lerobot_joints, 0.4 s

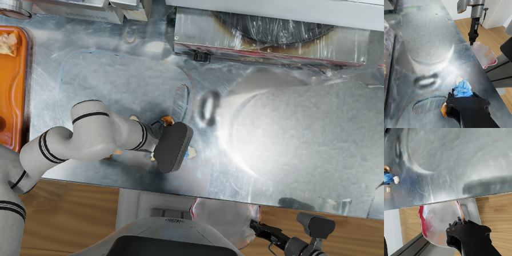R joints -51 107 -84 -113 -115 -90 157, 10 -232 -62, 9 49 -87, -15 -86 -49, 4. L joints -37 -109 111 105 119 97 -135, 214 20 27, -11 -40 -91, -96 29 -1, 37. Camera 278 15 808, -2 -4 -100, 12 -99 4
{"right_j1.pos": -51.1, "right_j2.pos": 107.3, "right_j3.pos": -83.9, "right_j4.pos": -113.0, "right_j5.pos": -115.4, "right_j6.pos": -89.6, "right_j7.pos": 156.6, "right_grip.pos": 6, "left_j1.pos": -37.1, "left_j2.pos": -108.5, "left_j3.pos": 110.6, "left_j4.pos": 105.0, "left_j5.pos": 118.8, "left_j6.pos": 97.3, "left_j7.pos": -135.0, "left_grip.pos": 59}

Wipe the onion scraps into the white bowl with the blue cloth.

{"right_j1.pos": -51.1, "right_j2.pos": 107.3, "right_j3.pos": -83.9, "right_j4.pos": -113.0, "right_j5.pos": -115.4, "right_j6.pos": -89.6, "right_j7.pos": 156.6, "right_grip.pos": 0, "left_j1.pos": -43.5, "left_j2.pos": -115.6, "left_j3.pos": 114.6, "left_j4.pos": 102.6, "left_j5.pos": 123.1, "left_j6.pos": 97.0, "left_j7.pos": -140.8, "left_grip.pos": 0}
